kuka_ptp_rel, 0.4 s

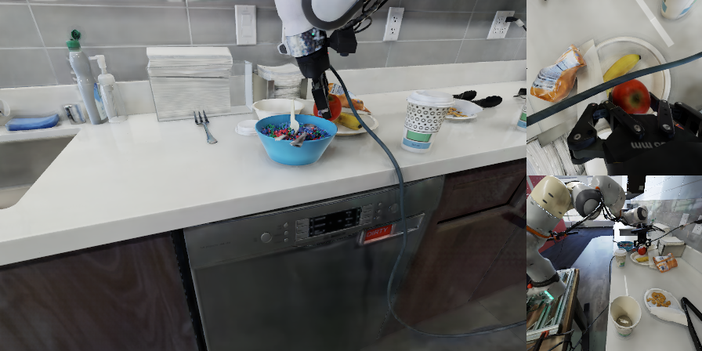R joints 2 49 27 -69 -42 98 -10, 690 139 55, -6 -42 -91, -70 67 -26, 71. Camera 197 662 248, 73 -46 -50, -54 -84 0

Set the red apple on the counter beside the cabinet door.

PTP_REL {A1 3.29, A2 -3.25, A3 0.47, A4 6.79, A5 1.69, A6 -9.14, A7 -2.59}
GRIP(50.3)
